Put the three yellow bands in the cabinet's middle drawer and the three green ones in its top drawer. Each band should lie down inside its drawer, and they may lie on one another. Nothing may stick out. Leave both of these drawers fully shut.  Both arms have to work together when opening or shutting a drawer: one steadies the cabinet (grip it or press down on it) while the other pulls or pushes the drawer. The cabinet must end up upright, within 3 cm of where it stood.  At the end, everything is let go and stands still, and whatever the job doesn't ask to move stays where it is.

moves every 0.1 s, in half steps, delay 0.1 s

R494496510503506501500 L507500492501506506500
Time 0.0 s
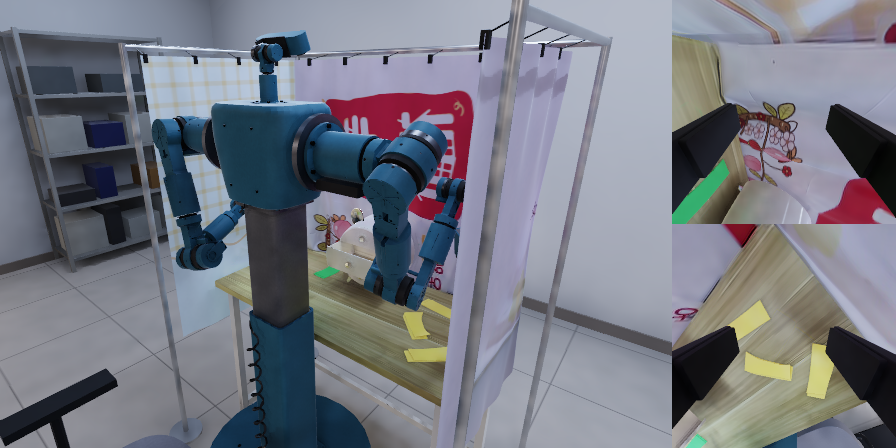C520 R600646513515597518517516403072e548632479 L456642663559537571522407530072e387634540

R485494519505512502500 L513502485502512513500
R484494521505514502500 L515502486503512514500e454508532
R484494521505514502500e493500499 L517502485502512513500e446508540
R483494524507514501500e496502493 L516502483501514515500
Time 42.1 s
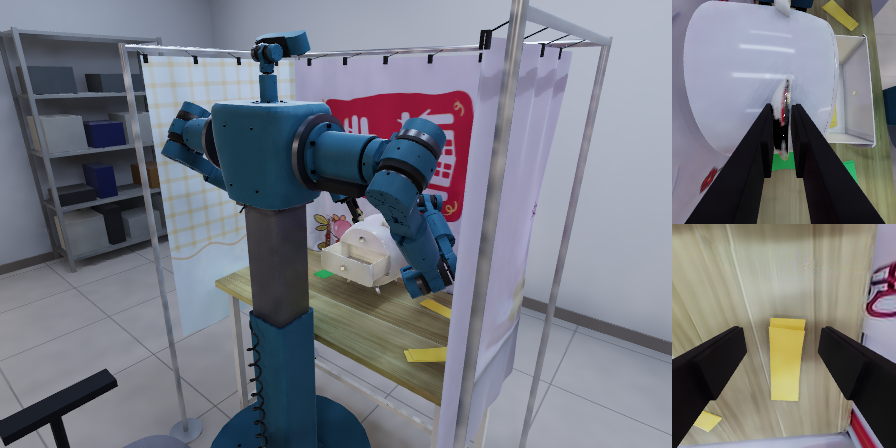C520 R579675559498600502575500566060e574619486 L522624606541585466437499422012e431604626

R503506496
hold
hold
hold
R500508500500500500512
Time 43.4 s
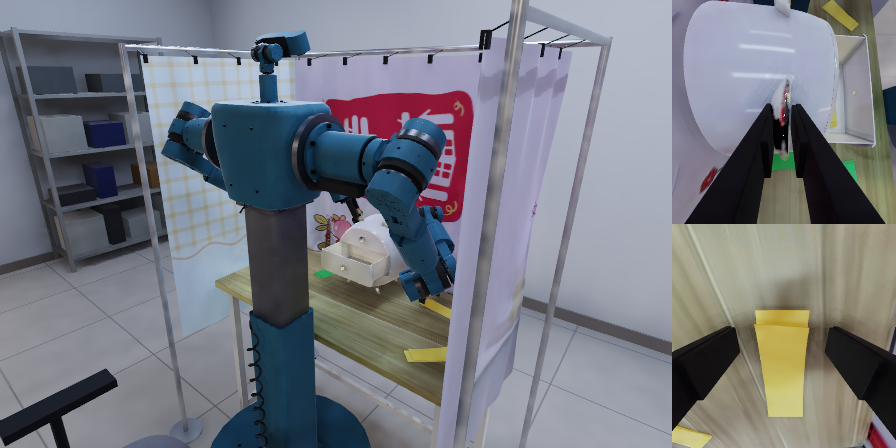C520 R582683558499600500577500564071e573620485 L522624606541585466437499422012e431604626

R502512499
R500510500
R500508500
R500508500
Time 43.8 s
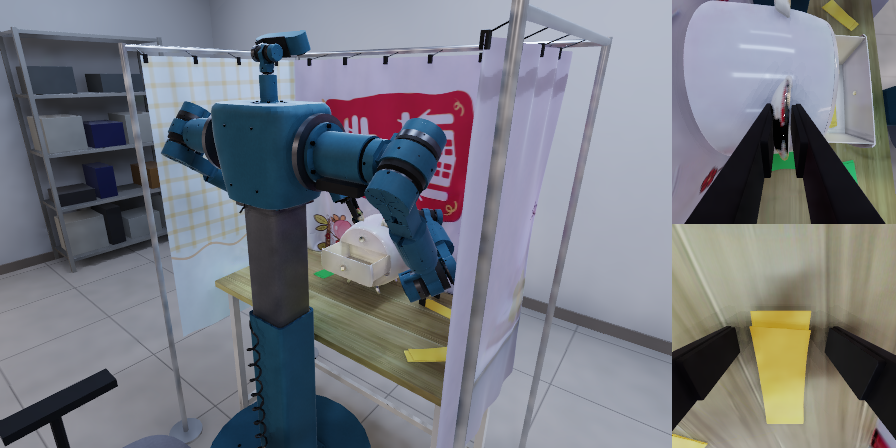C520 R582686558499600500577500564071e572620485 L522624606541585466437499422012e431604626

R500508500
R500506500
hold
R499502498
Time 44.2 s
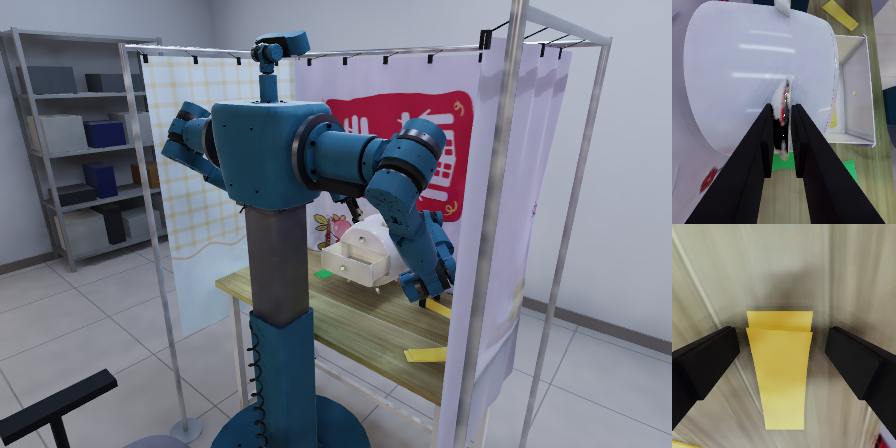C520 R582687558499600500577500564071e572621485 L522624606541585466437499422012e431604626

hold
R500502500
R500502500
R498502501
R500504500
hold
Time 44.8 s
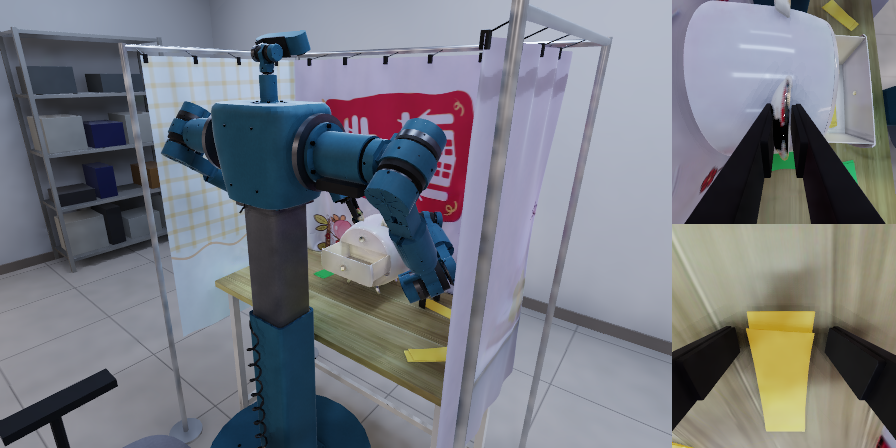C520 R582688558499600500577500564071e572621484 L522624606541585466437499422012e431604626

R500502500
R500504500
hold
R500502500
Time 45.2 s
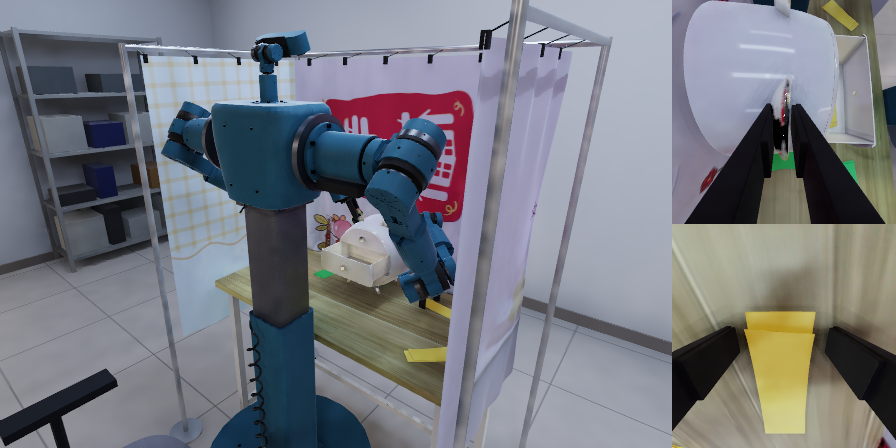C520 R582688558499600500577500564071e572621484 L522624606541585466437499422012e431604626

R500504500
R500500500
R500500500
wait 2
R500502500500500500460
R500502500500500500460
R497500499500500500460
R497502499500500500460
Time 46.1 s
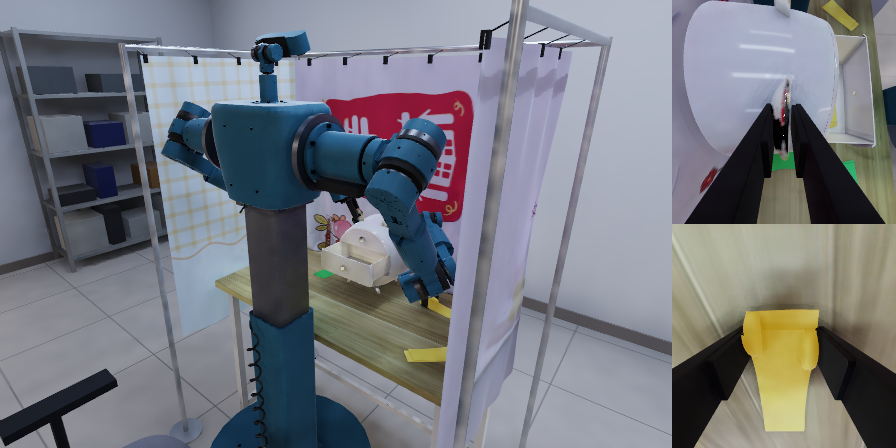C520 R583688558500600500577500564049e572621484 L522624606541585466437499422012e431604626

R500500500500500500460
R500500500500500500460
hold
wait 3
R497478499500500500505
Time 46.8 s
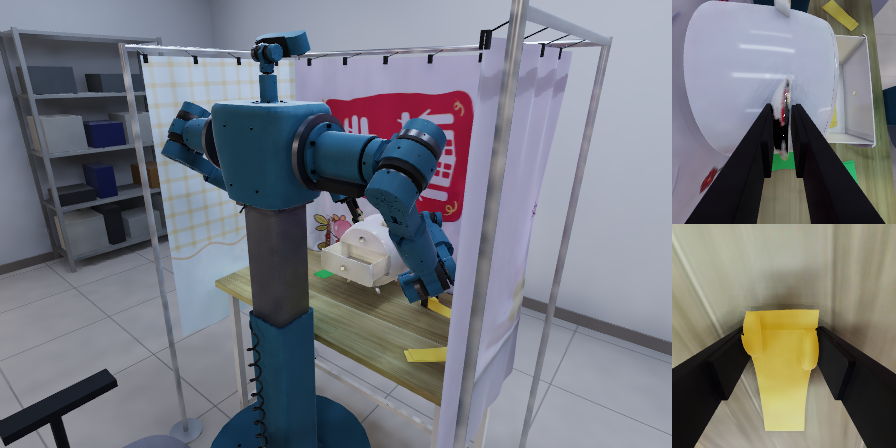C520 R582688558500600500576500564049e572621484 L522624606541585466437499422012e431604626

R495454498
R465438493505488502500
R434428484510476502500
R421428481512472501500
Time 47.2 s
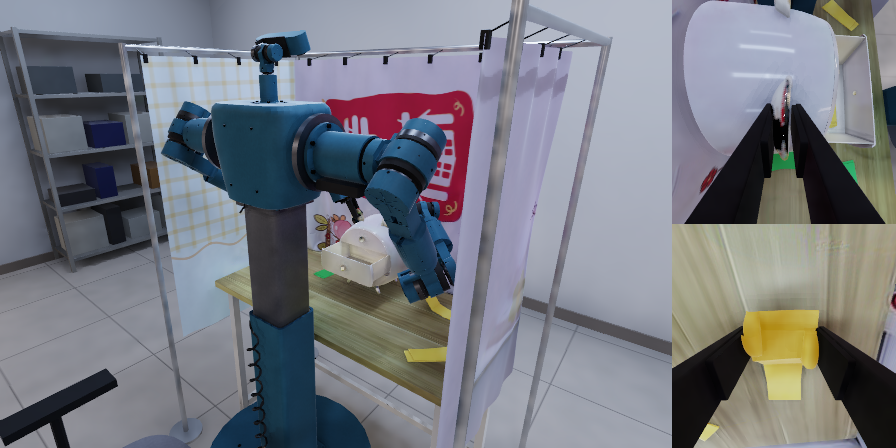C520 R576676557499600503572499569049e571621484 L522624606541585466437499422012e431604626

R420430479512472501500
R421428481513474503500
R419426482513474503500
R435434486510470502500
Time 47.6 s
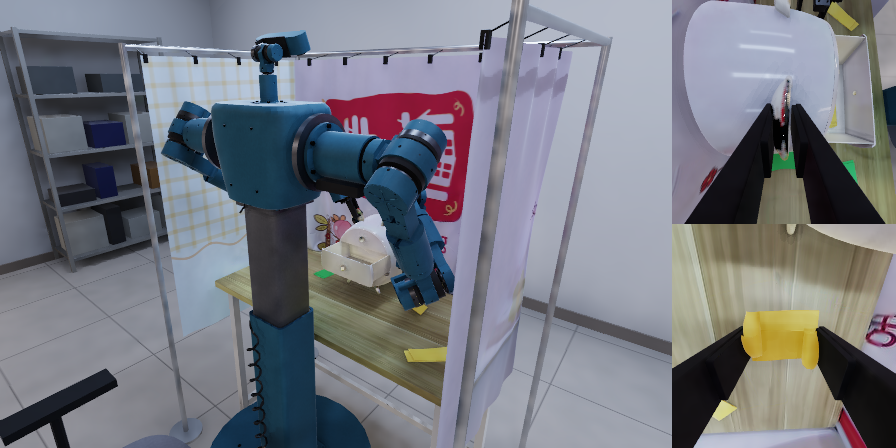C520 R560661552497599511557493582049e568624481 L522624606541585466437499422012e431604626

R448442490508468503500
R462452495507466505500
R471462496507464505500
R479464497507466505500
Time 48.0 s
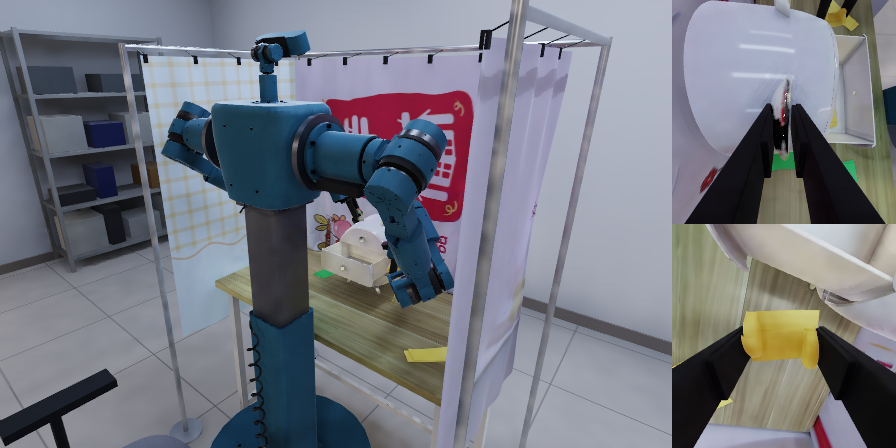C520 R548649549490598514534490594049e567623483 L522624606541585466437499422012e431604626

R481462498507466505500
R481462498504466504500
R481462498504466504500
R482462500507464505500
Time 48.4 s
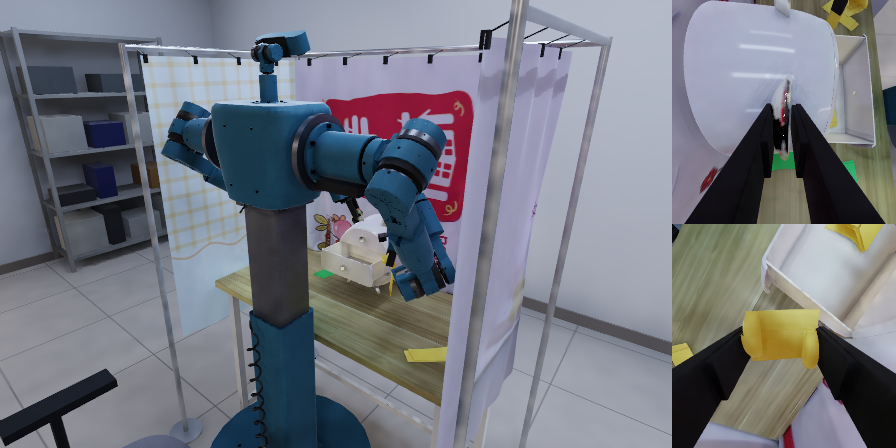C520 R544641548482597515508486599049e570620487 L522624606541585466437499422012e431604626

R484462499507464505500
R489462496505466506500
R495464494505466506500
R511452486512470505500
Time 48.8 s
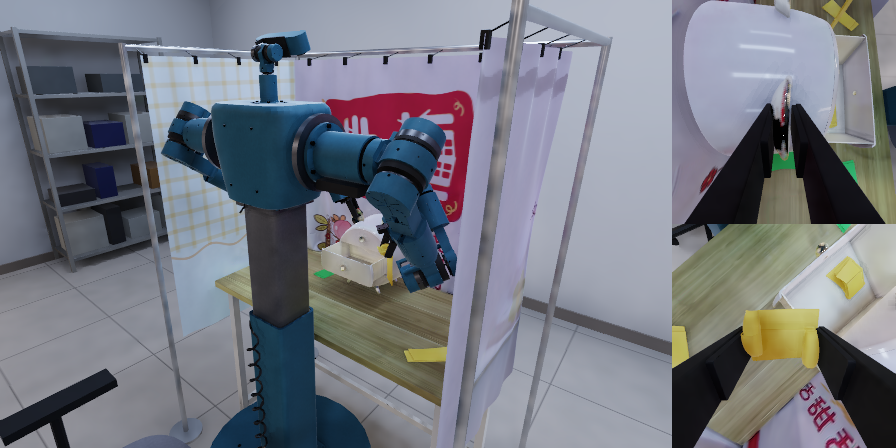C520 R540633547473595513481481596049e574616491 L522624606541585466437499422012e431604626

R527438478514476506500
R531432482516476505500
R532432488520476504500
R510456502514484502500
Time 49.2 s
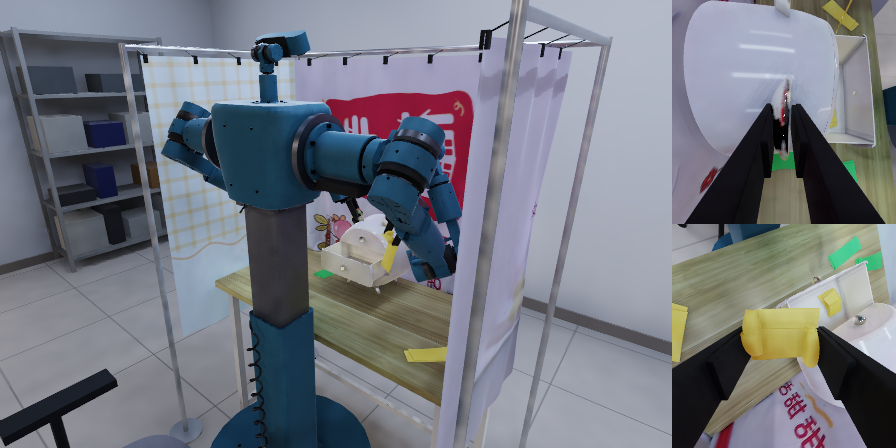C520 R545620544466592517462470587049e580612492 L522624606541585466437499422012e431604626

R488480513506490499500
R480486514504488498500
R480488514504490498500
R480490514504492498500
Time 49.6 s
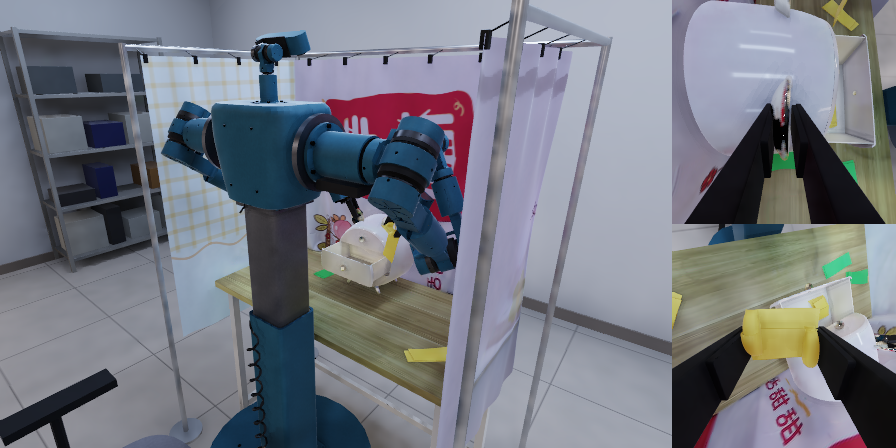C520 R544615545465592519454465582049e582609495 L522624606541585466437499422012e431604626

R479490515504490498500
R477492516504490498500
R479492515504492498500
R478498513503492496500
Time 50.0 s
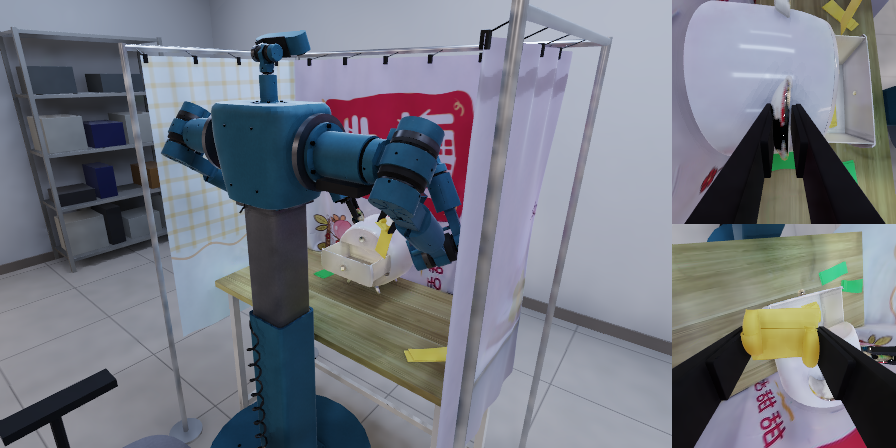C520 R539613548465592519448464578049e580607499 L522624606541585466437499422012e431604626

R477504512502490495500
R476506510502490495500
R477506512501492497500
R479512508500492496500e502494504
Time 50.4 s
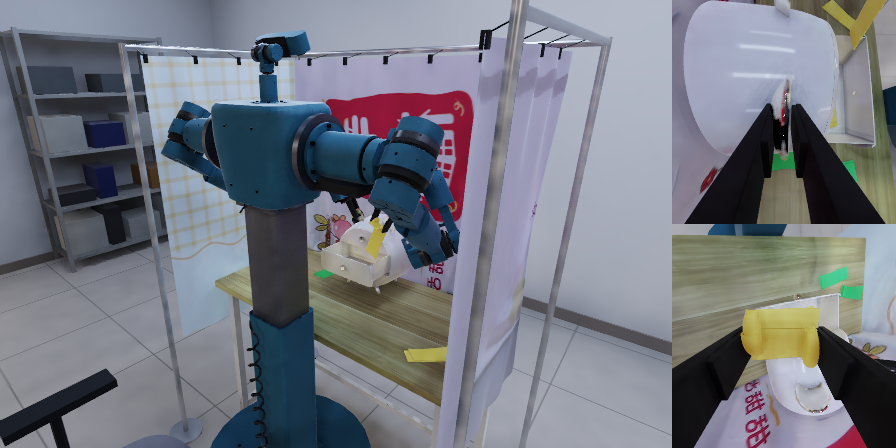C520 R534613551466592518442464573049e578606502 L522624606541585466437499422012e431604626

R480518505499492494500e504496500
R479520504498492496500
R484520504498494496500
R484520504499494494500
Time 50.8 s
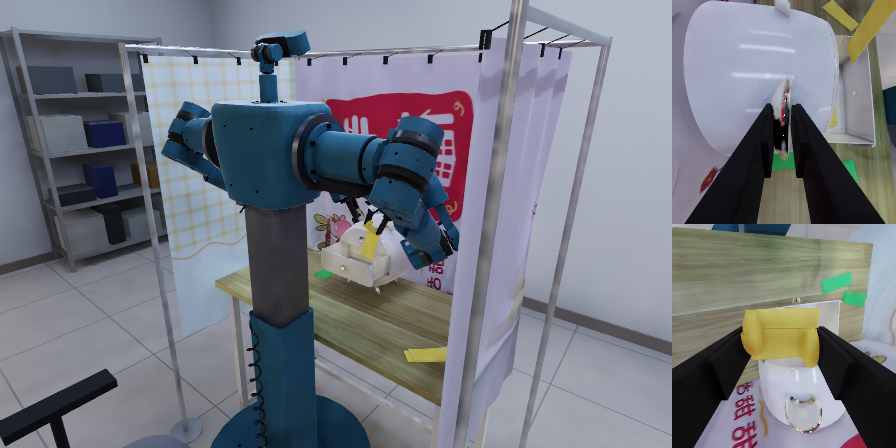C520 R530617553469594516437467570049e577605503 L522624606541585466437499422012e431604626

R481520503499494494500
R481520503498494496500
R482518504498494496500e504496503
R482520504498494496500e505494502
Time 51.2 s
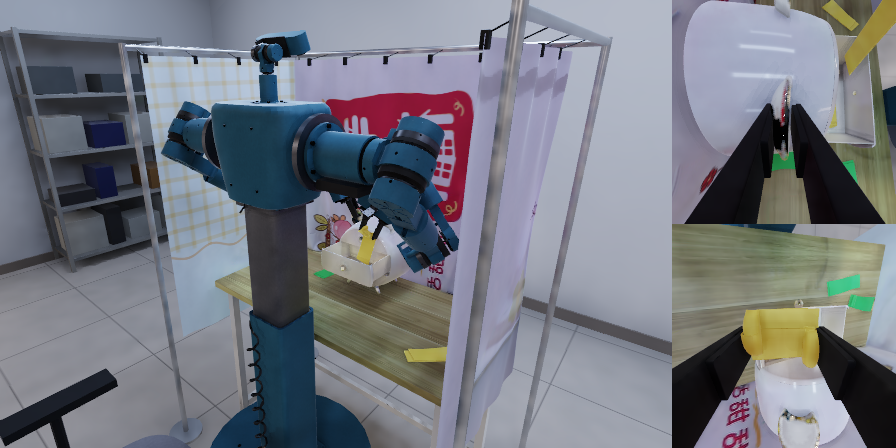C520 R526621553471595514432470567049e575606504 L522624606541585466437499422012e431604626

R486522503499494494500
R483520502499494494500
R481518503498492496500
R486522503498494496500
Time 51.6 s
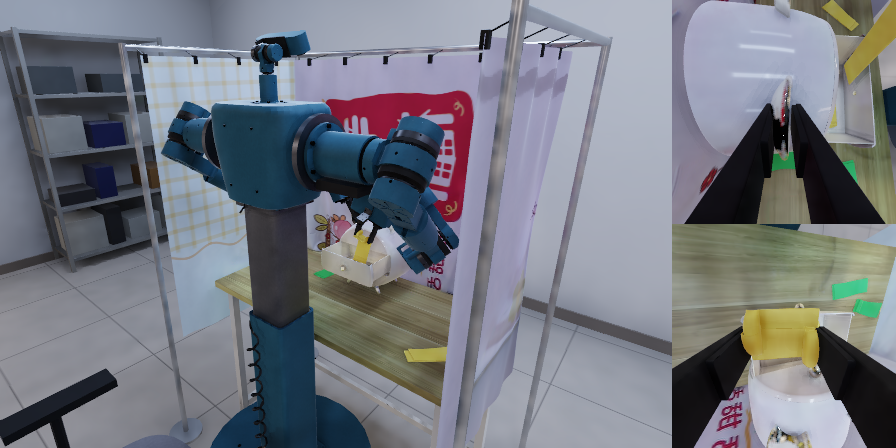C520 R522625554475596512428473564049e574605505 L522624606541585466437499422012e431604626

R487524502497498495500
R487524502497498495500e505494502
R487524502498496496500e509494500
R493526504
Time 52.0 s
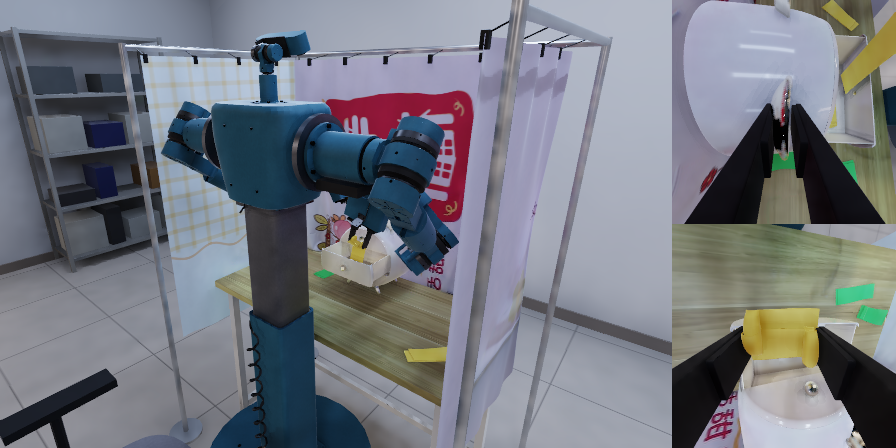C520 R518630555477597510425476562049e572605505 L522624606541585466437499422012e431604626

R495526503498500496500
R505518511501502493500
R514508520507502492500
R517504521510502493500e518490500
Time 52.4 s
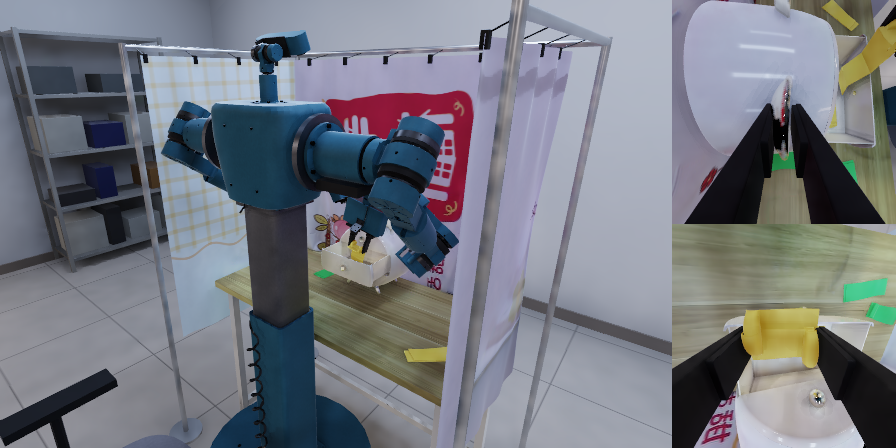C520 R519635557481598510425479562049e573606505 L522624606541585466437499422012e431604626

R517504521510502493500e518490500
R520504521509502491500
R518504522509504491500
R517504521510504493500
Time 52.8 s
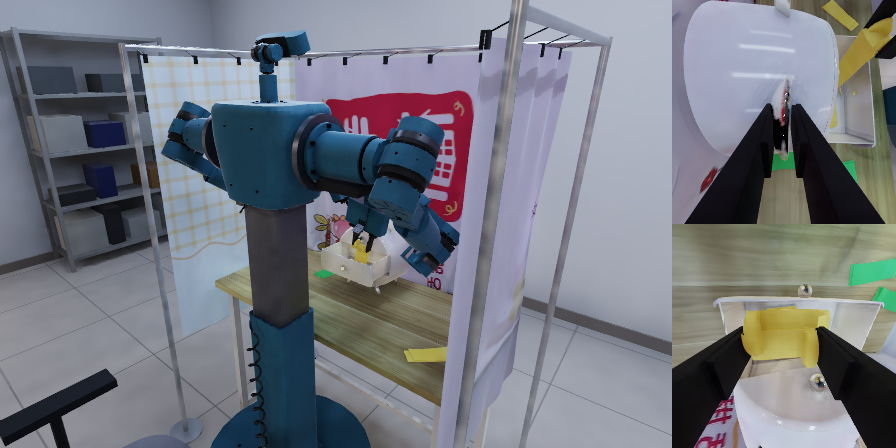C520 R522636562487598518424479562049e575604505 L522624606541585466437499422012e431604626

R517504521510502493500
R517504521508502494500
R514512515504502494500
R510520511500500491500
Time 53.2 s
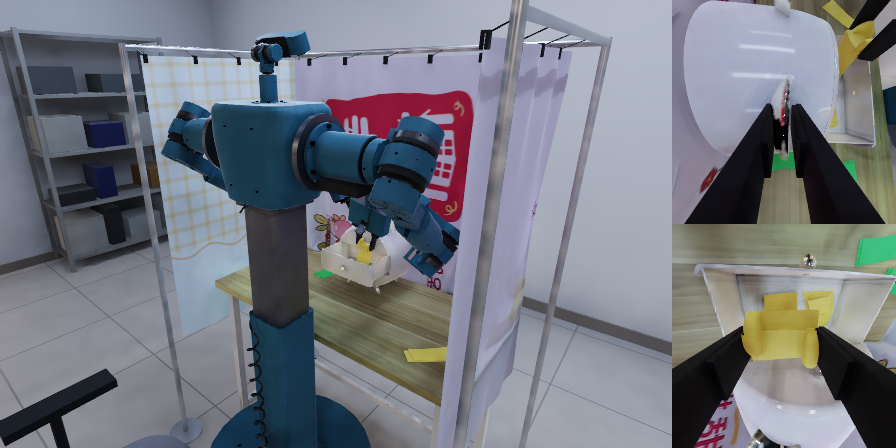C520 R526637566493597524425479562049e576604504 L522624606541585466437499422012e431604626

R504526503496500493500
R499526498494500496500
R498526496494500496500
R496528497494500496500
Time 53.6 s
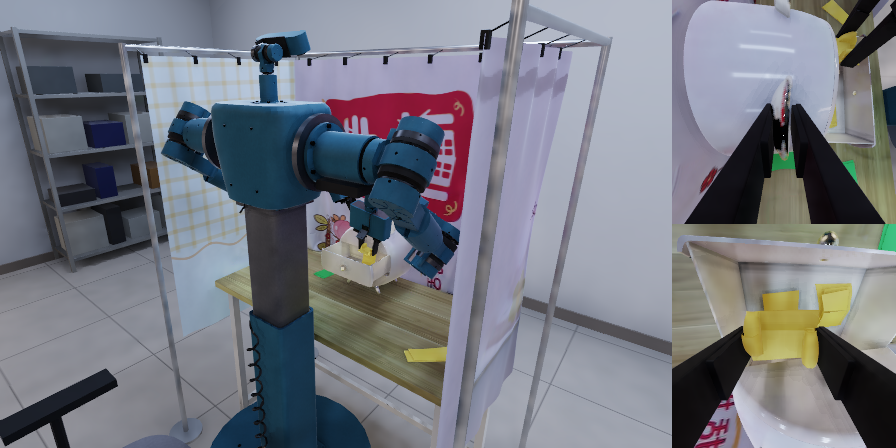C520 R528642567498598522424484563049e576604504 L522624606541585466437499422012e431604626

R496526497494500496500
R498524496494500496500
R499516498
R497514499497500499500
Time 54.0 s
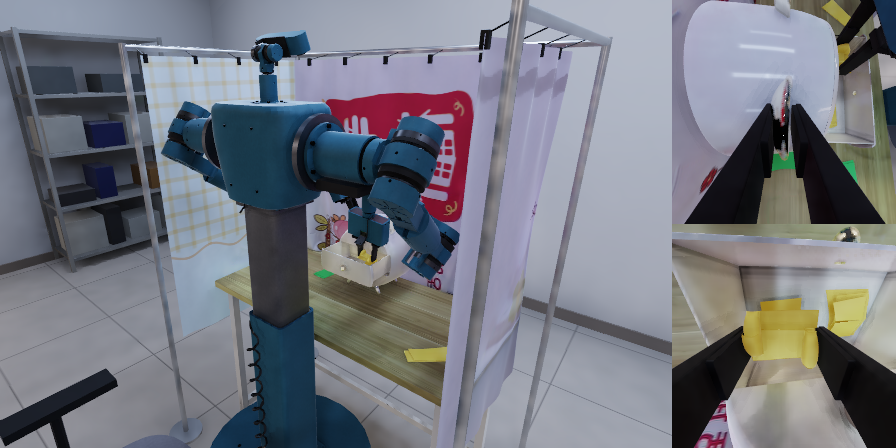C520 R527647566500598517424489564049e574605505 L522624606541585466437499422012e431604626

R496516497495500498500
R498516496495498498500e502492508
R499516498496498497500e504492507
R502514499496500497500
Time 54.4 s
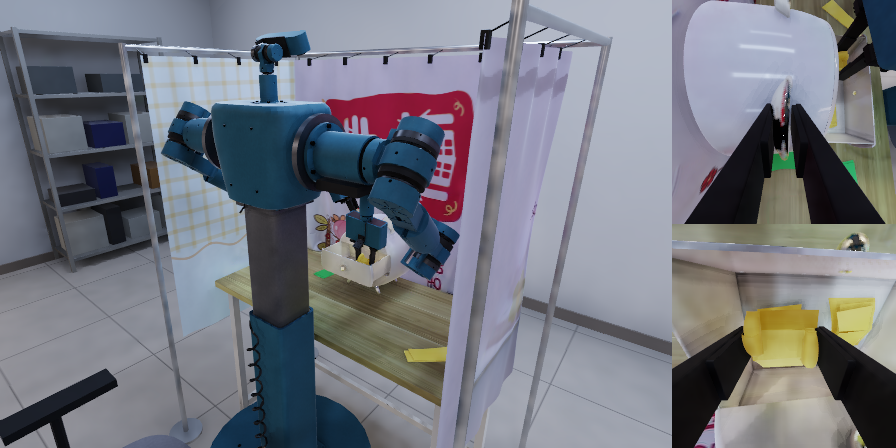C520 R526651566501599514423492563049e573605505 L522624606541585466437499422012e431604626

R497512499496500497500
R497512499
R500508500
R500506500497500499500
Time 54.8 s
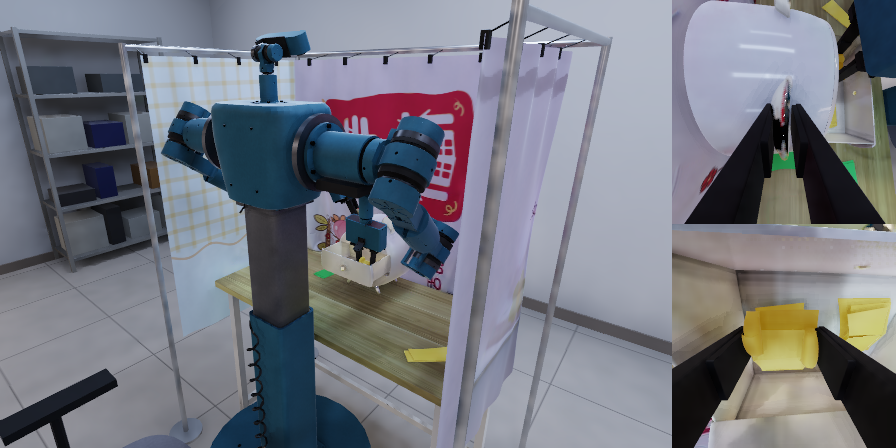C520 R526653566503599512423494563049e573604506 L522624606541585466437499422012e431604626

R499508498
R499508498
R500508500497500499500e505490506
R500508500e504488509
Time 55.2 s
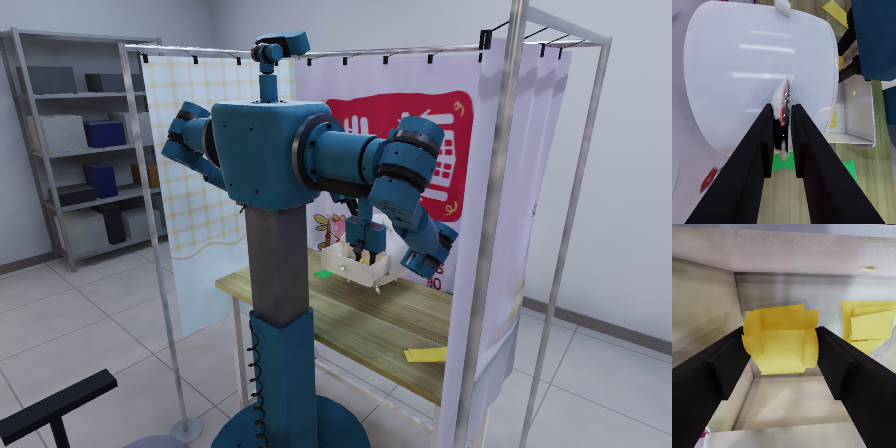C520 R526655565503599511423496563049e572604506 L522624606541585466437499422012e431604626

R502504499
R500504500499500498500
R498506501
hold
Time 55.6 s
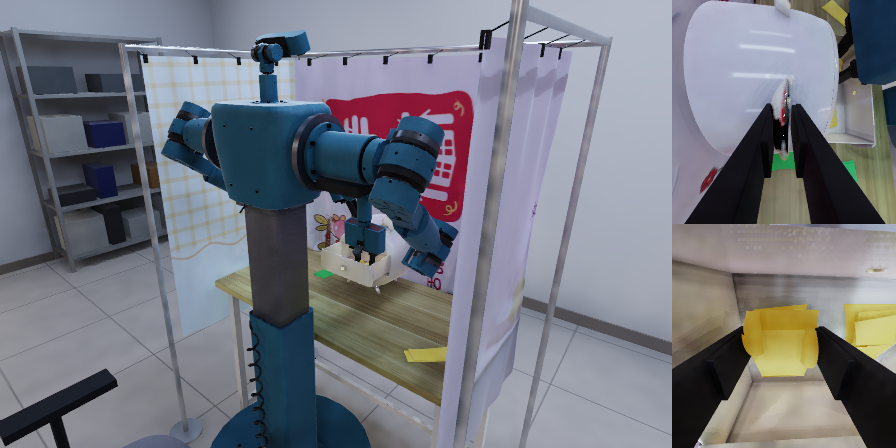C520 R526656565504599510422497563049e573603507 L522624606541585466437499422012e431604626

R499504498497500499500
R500504500
R500504500
R499504498
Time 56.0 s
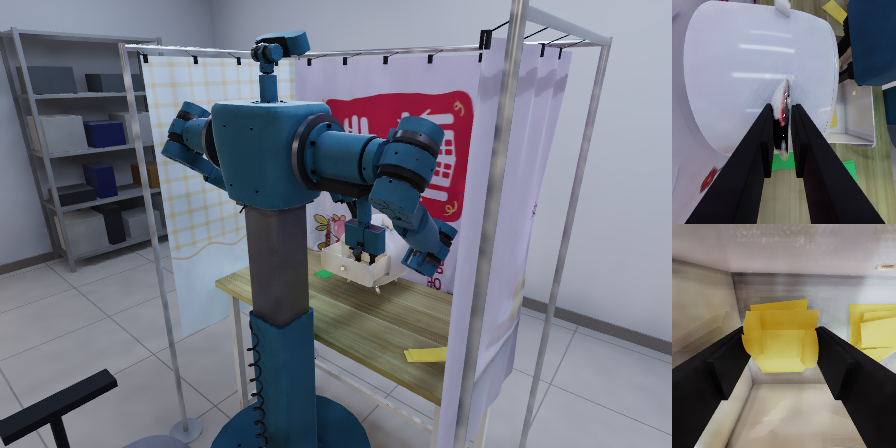C520 R526657565505600508423498564049e572603507 L522624606541585466437499422012e431604626

R500504500
R500506500497500499500
R500506500
R498504501
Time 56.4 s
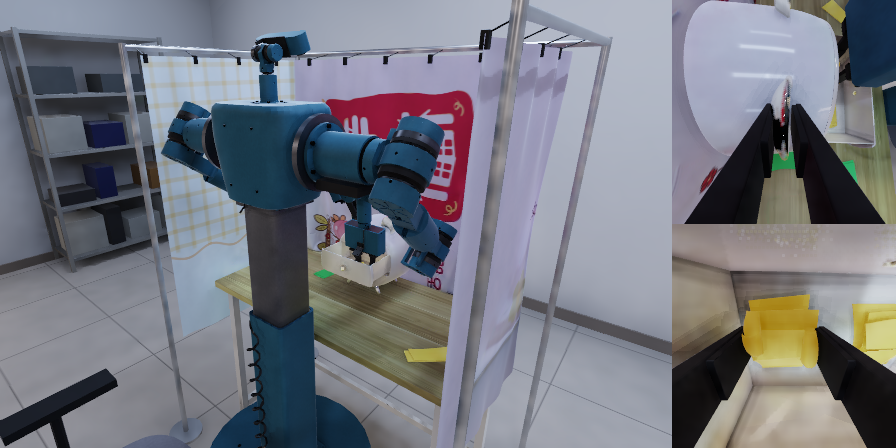C520 R526658565505600508423499564049e572603507 L522624606541585466437499422012e431604626

hold
hold
Re506492504
Re506492504
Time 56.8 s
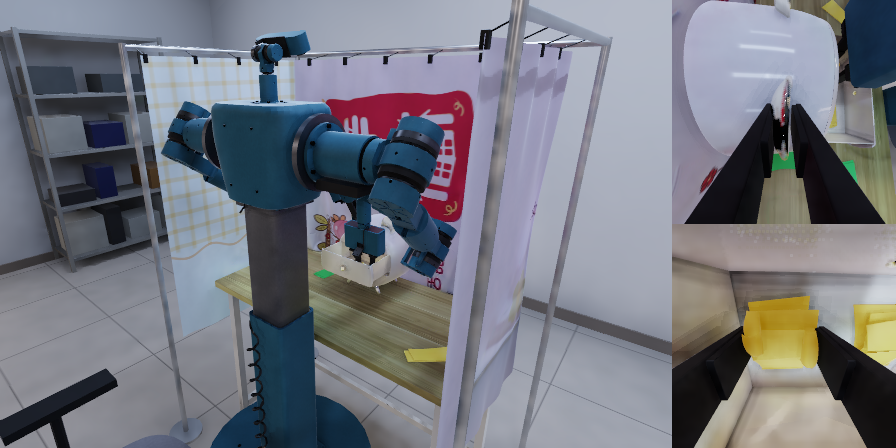C520 R526659565505600507423499563049e572603508 L522624606541585466437499422012e431604626

hold
hold
hold
hold
R500500500500500500514
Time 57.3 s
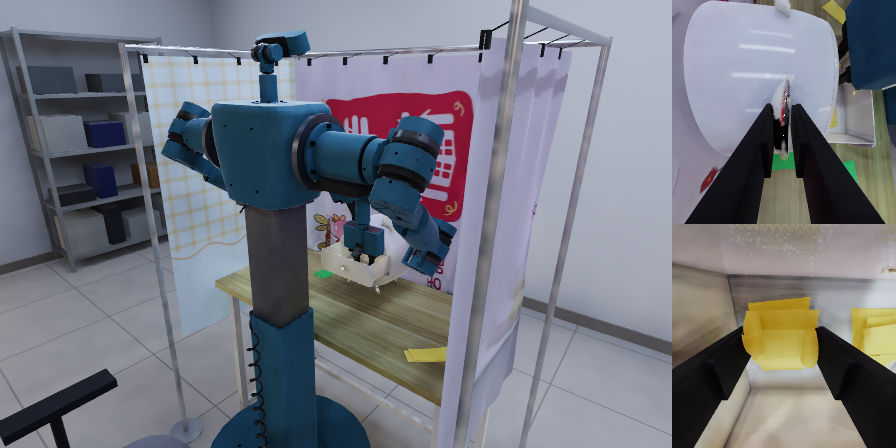C520 R526659565505600507422499563049e572603508 L522624606541585466437499422012e431604626

R500500500500500500511
hold
hold
hold
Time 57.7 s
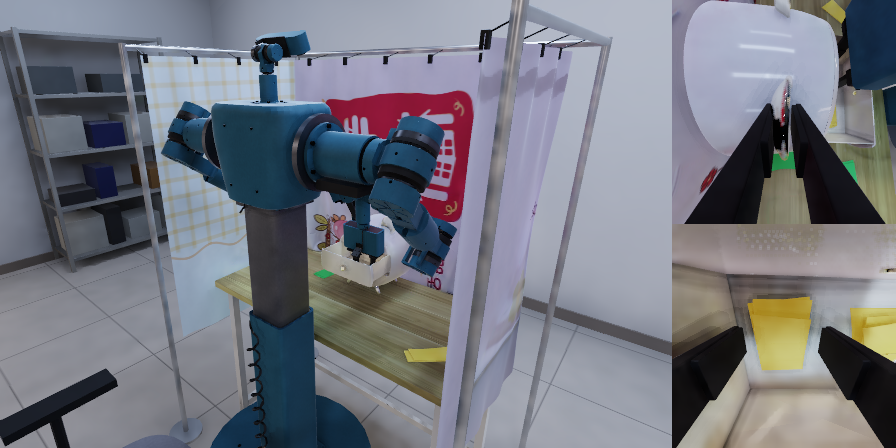C520 R525659565505600507422499563060e572603508 L522624606541585466437499422012e431604626

hold
R500472500502502499500
R501442502504502500500
R510416502509502500500
